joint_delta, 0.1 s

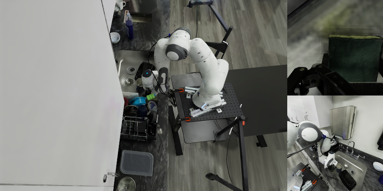R joints -32 45 3 -136 -31 175 46, 389 -157 24, -7 4 -100, 72 69 -2, 73. Camera 524 559 1489, -5 -44 -89, -99 12 0

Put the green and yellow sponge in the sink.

R500512502510512509484515
